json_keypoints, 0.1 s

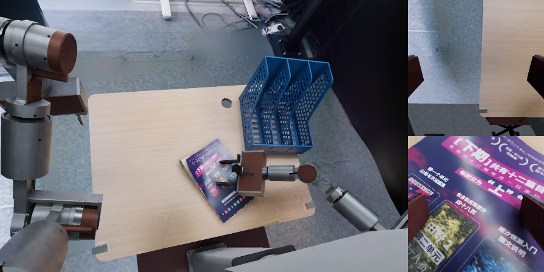R 330 -51 24, 29 72 -63, 93 -37 0, 76. L 476 418 264, 2 0 -100, 1 -100 0, 84. Camera 134 250 923, 35 -27 -90, -21 -96 20
{"right": {"points": [295.1, -137.4, 100.0, 285.4, -33.5, 23.9, 374.1, -69.2, 23.9]}, "left": {"points": [473.9, 418.7, 384.5, 476.3, 366.1, 264.7, 475.4, 470.1, 264.2]}}

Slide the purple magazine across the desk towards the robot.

{"right": {"points": [279.6, -161.9, 99.7, 270.0, -59.3, 22.2, 357.5, -94.7, 22.0]}}
